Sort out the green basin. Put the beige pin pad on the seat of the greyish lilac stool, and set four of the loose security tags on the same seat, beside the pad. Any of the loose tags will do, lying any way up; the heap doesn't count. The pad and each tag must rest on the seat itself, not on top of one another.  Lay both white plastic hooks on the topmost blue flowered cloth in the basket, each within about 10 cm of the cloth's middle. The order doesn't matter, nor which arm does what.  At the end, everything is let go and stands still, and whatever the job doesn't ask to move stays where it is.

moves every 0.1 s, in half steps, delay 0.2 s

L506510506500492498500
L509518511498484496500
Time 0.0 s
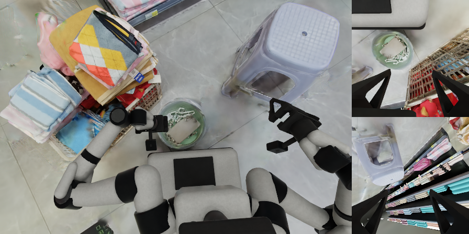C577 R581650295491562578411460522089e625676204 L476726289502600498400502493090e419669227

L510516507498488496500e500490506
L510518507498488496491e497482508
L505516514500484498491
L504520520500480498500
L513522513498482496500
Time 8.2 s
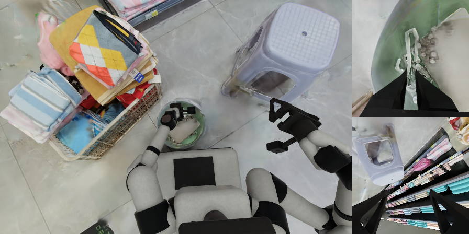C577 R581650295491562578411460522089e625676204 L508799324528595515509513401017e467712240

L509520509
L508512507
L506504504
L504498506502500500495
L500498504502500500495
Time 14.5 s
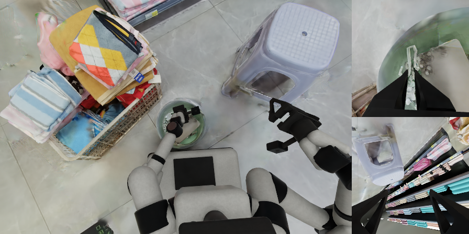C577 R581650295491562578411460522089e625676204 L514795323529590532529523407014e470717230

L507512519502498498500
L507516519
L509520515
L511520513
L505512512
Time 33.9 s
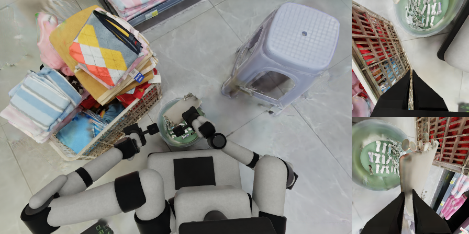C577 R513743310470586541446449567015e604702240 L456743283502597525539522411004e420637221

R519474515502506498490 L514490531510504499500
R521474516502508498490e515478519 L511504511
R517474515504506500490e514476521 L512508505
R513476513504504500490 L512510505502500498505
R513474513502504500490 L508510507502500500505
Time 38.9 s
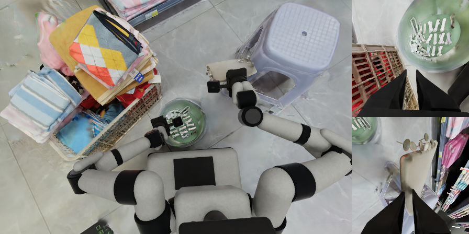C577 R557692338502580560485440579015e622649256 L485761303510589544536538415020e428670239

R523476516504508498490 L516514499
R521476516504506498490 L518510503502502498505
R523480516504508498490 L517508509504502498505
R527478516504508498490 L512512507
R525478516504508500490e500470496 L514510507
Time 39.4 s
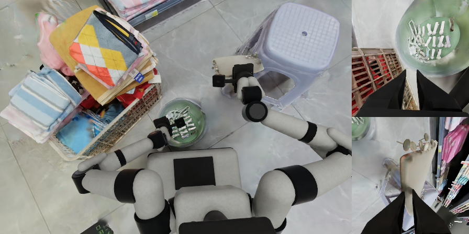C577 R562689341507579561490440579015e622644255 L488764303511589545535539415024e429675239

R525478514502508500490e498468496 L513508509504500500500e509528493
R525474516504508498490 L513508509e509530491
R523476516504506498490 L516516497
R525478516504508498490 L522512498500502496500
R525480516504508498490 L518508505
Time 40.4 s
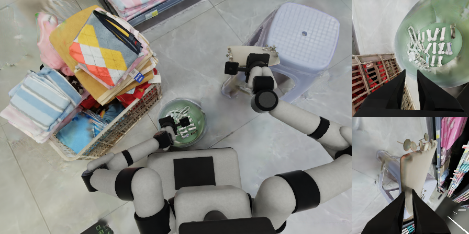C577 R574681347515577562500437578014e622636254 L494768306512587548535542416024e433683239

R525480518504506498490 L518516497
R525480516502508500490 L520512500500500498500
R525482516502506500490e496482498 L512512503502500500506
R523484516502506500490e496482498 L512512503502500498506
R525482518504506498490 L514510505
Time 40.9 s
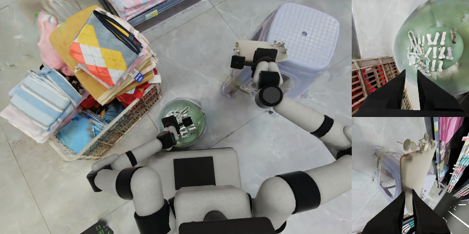C577 R580678350519577561505437577014e622635253 L498770307513586550535543417027e436688238

R523486518504504498490 L514510507502502500500
R523490518502504498490 L513508509504502500500
R523486518504506500490 L516510505e513522491
R525484518504506500490 L516510503e513524489
R521486518504504500490 L518514497500500496500
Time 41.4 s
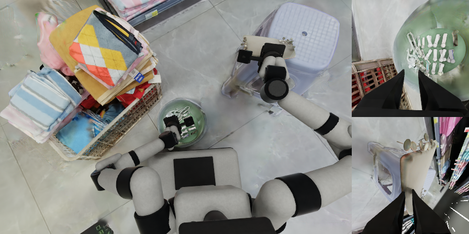C577 R587676353524575561508435576014e621633253 L500772309513584552534546418030e438690239

R523492518502504500490 L518512501
R521492518502504500490 L512512505
R523494518502506500490 L514510507
R523496518 L515510509504500500500
R521494520502504500490 L514512507
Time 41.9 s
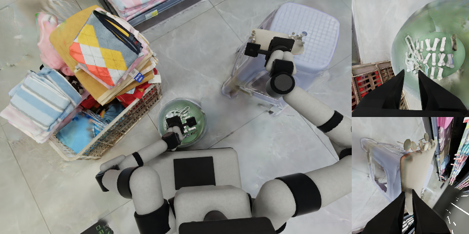C577 R594673357527574562512434574014e621633253 L503775309514584552535545418030e441694238

R523496518 L516510505502502498500
R523498518502504500490 L515508507
R521496518502504500490 L514510505502500498500
R521500518500504500490 L514510505e515518491
R519500519502504500490 L512512507
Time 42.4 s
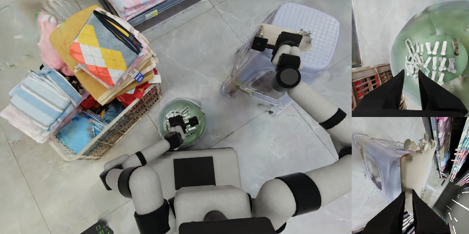C577 R601672361530573561515433573014e621633254 L506777311514583554535547419030e444697238

R521500520 L514514505500502498500
R521500520502502498490 L514514503
R523502520500504498490 L512514505
R522500522 L512514505
R520498522502502500490 L514512507502500498500
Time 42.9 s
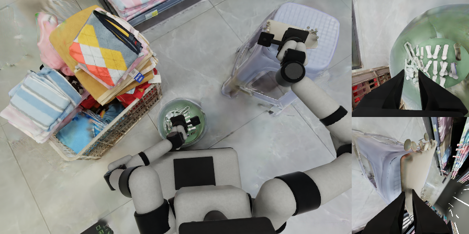C577 R606672365533572561517432571014e621634255 L508780313515582555534548419030e447700238

R521498518 L512512507
R519504517502504500490 L510514505500500500505
R521504520 L507512509502500500505
R521504520502502500490 L509510511
R523502520502502498490 L509512509
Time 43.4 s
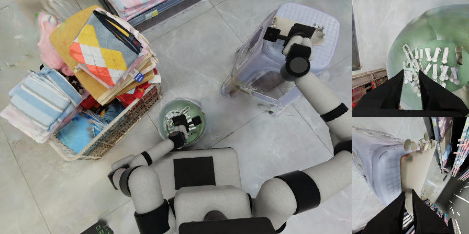C577 R612672369535572560520432571014e620636257 L511783314515582555534548419034e450702239

R522502522502502498490 L509512509
R520502522502502500490 L509512509
R520502522502504500490 L509512509
R521502520 L510512507
R519504519502502498490 L508510507
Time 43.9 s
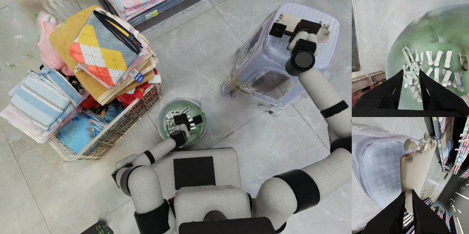C577 R619673373537572559522432569014e619638259 L512785316515581556534549420034e452703240

R521502520 L506510504
R521504520502502500490 L506510504
R521502520 L506510504
R519502519502502498490 L506510504
R515502517 L504508502
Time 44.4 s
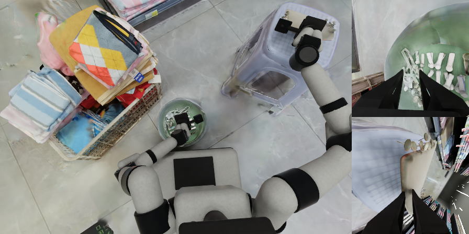C577 R624674377539572558524431569014e618640262 L513787318515581557535549420034e455704240

R511502515502502500490 L506508502e507510492
R511500515 L504508502
R513502513 L506508498
R509502513 L506508498
R507502509502500498490 L504508500
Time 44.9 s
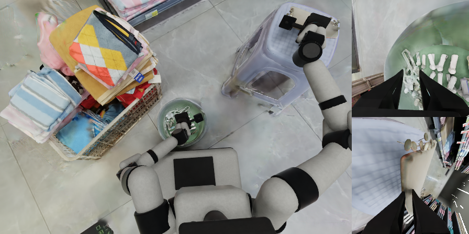C577 R628674379540571558526431568014e616641264 L514788319515581557535549420034e456705240

R505500508 L504506502
R505500510 L504508500
R509500511502502498490 L504508500
R507502511 L502508500
R505500510 L502506502
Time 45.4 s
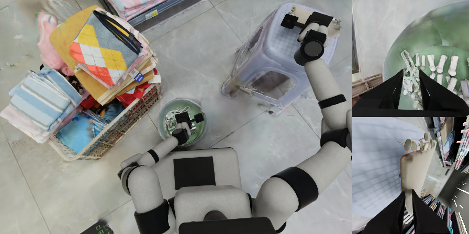C577 R631674381541571557526430567014e616642265 L514790319515581557535549420034e457706240

R507498511 L504508502
R507498509 L504508502
R507500509502500500490 L504506502
R507500511 L504506500
R507500511502502498490 L504506502
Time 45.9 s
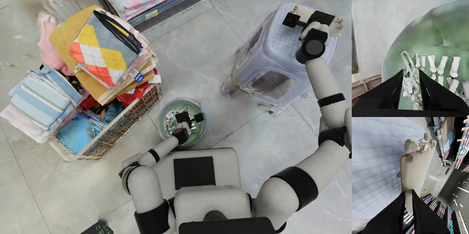C577 R632675382541571557526430567014e615642266 L514791320515581557535549420034e458706241

R505502508 L504508502
R503502508 L502508502
R504498506 L504506500
R502498506 L502504498
R500498506 L502504498
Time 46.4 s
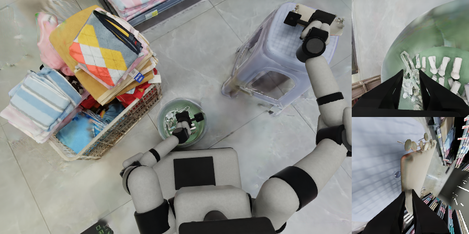C577 R634675383543570557527430566014e614643267 L514791321515581557535549420034e459706241

R500498504 L502504498
R500498504 L502504498
R500496504
hold
hold
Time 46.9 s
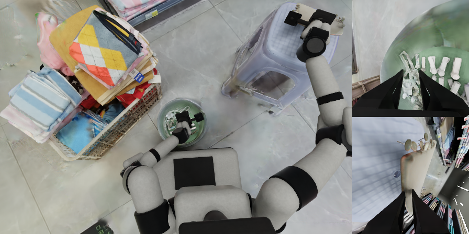C577 R634675384543570557527430566014e614643267 L515792320515581556535549420034e459707241

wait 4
R496512502 L500498500500498500500
R494524506 L500498500500494500500
R492532505 L500498502500490498500
R494522504 L500498502500492500500
R496516502 L500494502496484500500
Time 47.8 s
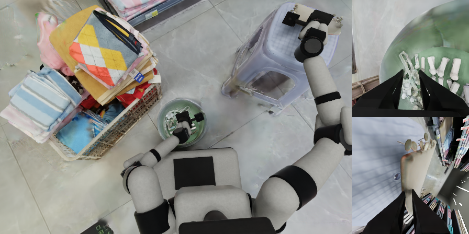C577 R633678385542570558526430566014e613645268 L515792320514581556537548421034e460707241

R496520504 L500492504494476500500
R496526502 L504490506494468498500
R496526500 L508488507494464498500
R500520500 L508490507492464497500
R502520500 L510492507492466497500
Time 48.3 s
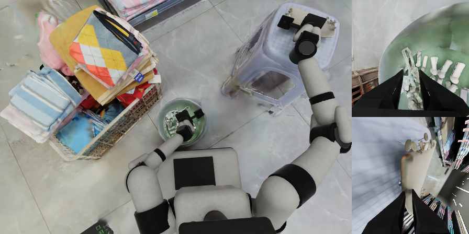C577 R631683386542570558526430566014e612647269 L513792322501584554553545428034e467710240

R502514498 L505504512496476500500
R500510498 L503520510498486500500e544512497
L500520506498492500500e533510492
R500502500500500500518 L506508500
R500500500500502500518 L508500501
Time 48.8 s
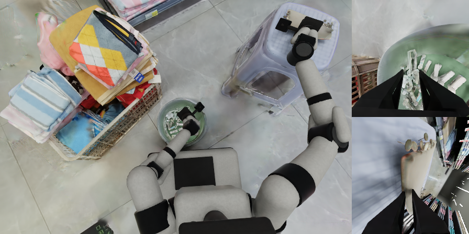C577 R632686386542570558526430566013e612649269 L513793325492586550567542438034e476714240

R500500500500502500514
hold
hold
hold
hold
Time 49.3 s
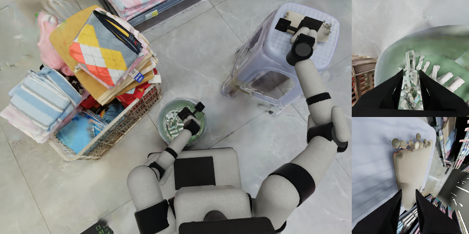C577 R632686386542570558526429566029e612649269 L514793324493587550567541438034e478714240

R495500488
R490498477
R486496473
R498506478
R496506480496500504500
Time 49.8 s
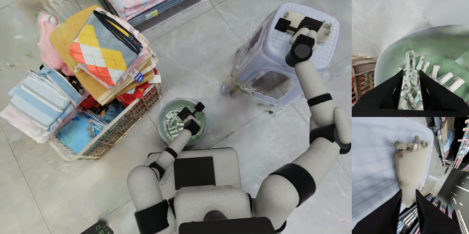C577 R629684383542569559526429565029e613648268 L514793324493587550567541438034e478714239

R490500477496498506500 Le507506490
R484494477496498504500 Le509506489
R488496475494498504500 L502502494
R486494479492498505500 L506498498
R483480483491498507500 L504496502
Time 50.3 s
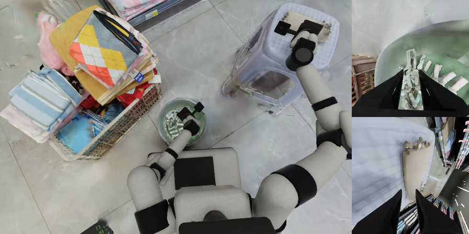C577 R627684378540572557528431567029e616645264 L513794324492587549567541438034e479715239

R481476483491498509500
R481478483493496510500
R483482483493498508500
R483482485491498507500
R481480487493496508494
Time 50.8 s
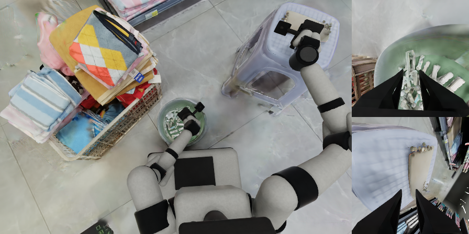C577 R623679374534578553531437571029e618641262 L514794324493587550567541438034e479715238

R483482487493496508494
R485486487493498508500
R485484489494498506500
R485486489494496506500
R487488489496496506500
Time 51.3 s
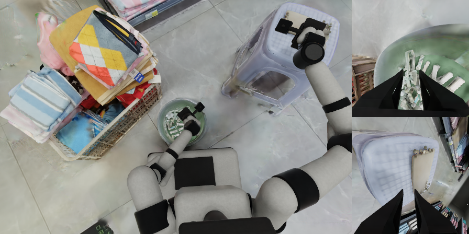C577 R620676372529582549534443575023e618638261 L514794324493587550567541438034e479715238

R489492489496498504500 Le507504492
R489492491496498504500 Le507504490
R488488493
R490492493496498504500
R492494493
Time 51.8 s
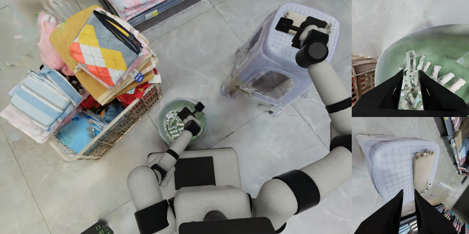C577 R618673370526584548534446577023e618636260 L514793324493586550567541438034e480716237

R492494493
R490496493496498504500
R491494491496498504500
R492492493496498504500
R493494491
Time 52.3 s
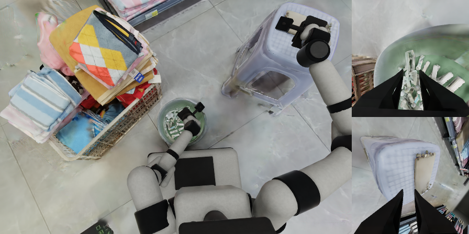C577 R616672369524586546535448578023e618635260 L514794324493587549567541438034e480716237

R490494493498498504500
R493494491496498504500
R491492491496498504500
R492490493
R494496496
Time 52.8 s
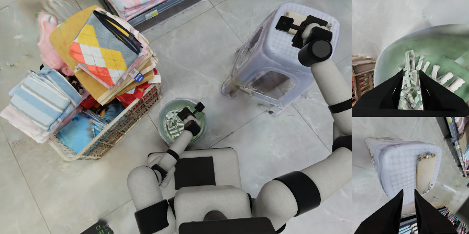C577 R615670368521587544536451580023e618634259 L514794324493587550567541438034e480716237

R494498498
R496498498
R496498498
hold
hold
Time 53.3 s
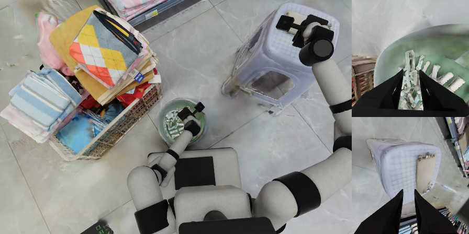C577 R615670367521587544536452580023e618633259 L514794324493587550567541438034e480716237

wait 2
L500506504
L499512508
L499516510
L495518508500500502500
L497512512
L499506512
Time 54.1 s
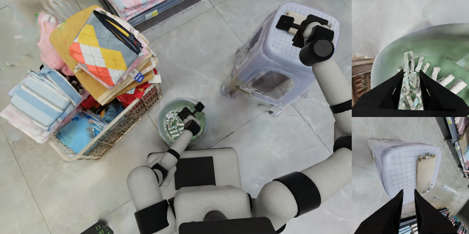C577 R614669367521588544536452580023e618633259 L514797325493587549568540438034e482716238

L497506512504500502500
L495508510
L493508508
L497506508
L495506510
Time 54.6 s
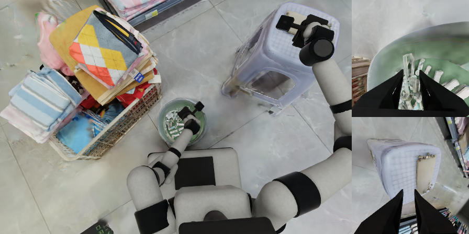C577 R614669367521588544536452580023e618633259 L514799326493587549568540438034e484715240

L495504508
L495504508
L495504510
L495506510
L493506510
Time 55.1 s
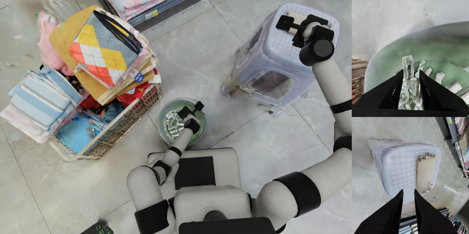C577 R614669367521588544536452580023e618633259 L514801328493587550568541438034e485715242

L495506510
L495504508
L495502508e510502499
L495502508e510502499
L502504500500500500495
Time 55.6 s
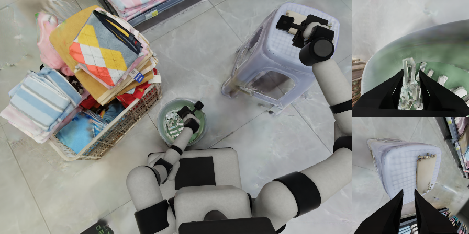C577 R614669367521588544536452580023e618633259 L513801331491585551567543439034e487714243

L507506492498500500495
L502506494498500500490
L500506496498500500490
L498506496500500500490
L498504496500500502490
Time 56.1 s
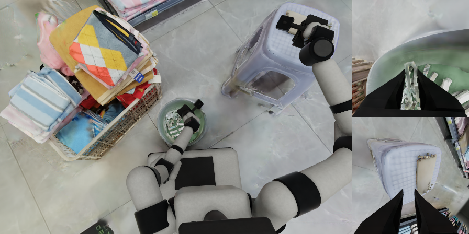C577 R614669367521588544536452580023e618633259 L513801331492586551567543439025e488714243

L496504498500500502495
L496504496500500500495
L496504496498500500495
L500500498500500500505
hold
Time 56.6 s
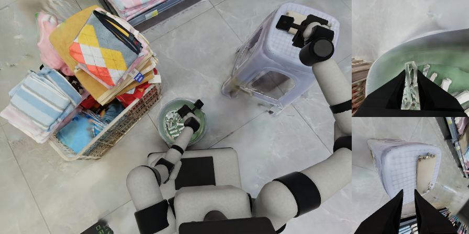C577 R614670367521588544536452580023e618633259 L514801331492585551567543439025e487714243

hold
L500490500
L498478502
L498470502
L506464506
L504466504
L502470500498504500500
L500468498498506500500
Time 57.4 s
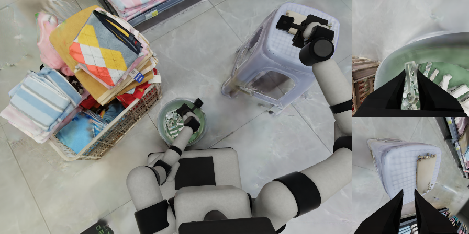C577 R614670367521588544536452580023e618633259 L512796331491586551567543440025e484715241

L500466498498506500500
L498464504500506500500
L498464504498506500500
L498466498496508502500
L498464498498510502500
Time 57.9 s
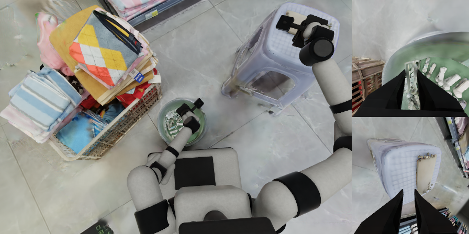C577 R614670367521588544536452580023e618633259 L512790328494587548565540435025e478714240

L498462500498510500500
L494464500496508502500
L494466500496508502500
L500464500498508500500
L498464498498508500500
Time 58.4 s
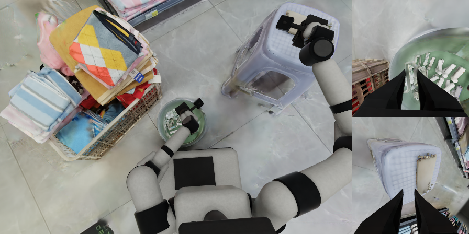C577 R614670367521588544536452580023e618633259 L511782327496589545560538429025e471712241

L498466496496508502500
L498474500498506502500
L502484506
L504492502
L504496500
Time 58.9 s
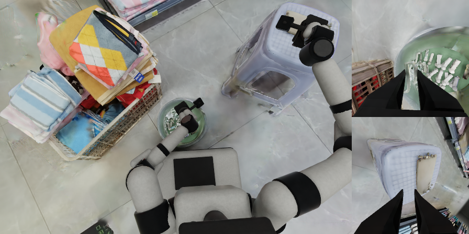C577 R614670367521588544536452580023e618633259 L510777326497590543556537426025e467709243

L504496500
L504494500
L504494502
L504496502
hold
hold
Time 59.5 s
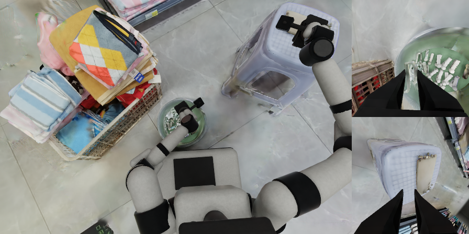C577 R614670367520588544536452580023e618633259 L510776326497590543556537426024e466709243

hold
R490504495 L496490498
R479510492 L490482495500502500500
R473512492 L484476497
R475512492 L480478494
R476508494 L484482495500502500500
R476508494 L486482495
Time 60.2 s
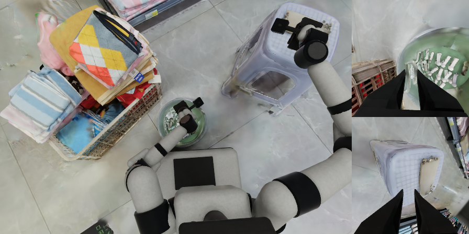C577 R610672365520588543536453581023e618633259 L508772325498590543555537425024e463708243

R476508494 L482482495
R472510494 L485482493500502502500
R472510496500500502500 L485482493
R470512496 L482480495
R470512494 L482480495500502500500
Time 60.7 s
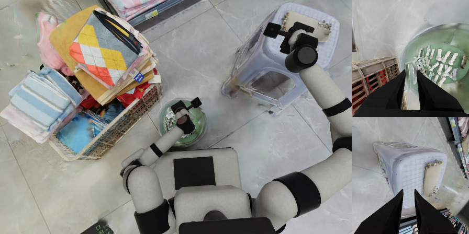C577 R604674363520588542536453581023e618634259 L506767323499590543554537424024e458706242

R468510494 L485480493
R474508496 L485484493
R476510496 L485484493500502502500
R476512496502498500500 L483482491
R472516496 L481480492498502500500
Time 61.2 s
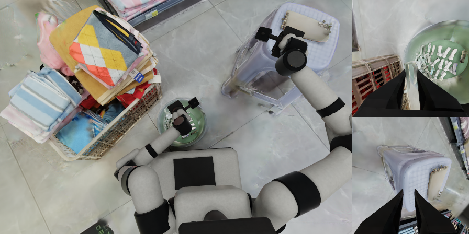C577 R598677361519589542536454581023e617635260 L503762322500590543553537423024e453703242

R472518494 L481482492
R473522492498498500500 L479482492500502502500
R474520494 L479480492
R474518494 L479480492
R474516496500498500500 L483482491498502500500
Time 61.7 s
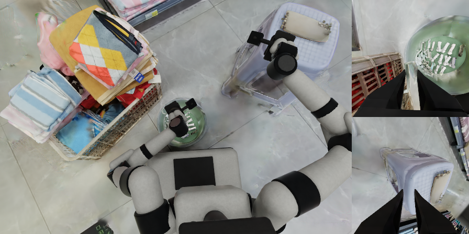C577 R592680359518589541535455582023e617636261 L498757320500591542551536422024e448700241

R476518496 L481484490
R480522496500498500500 L479482492
R478524494498496500500 L479484490498500502500
R478524494 L477484488e476474500
R476524494500498502500 L477482492
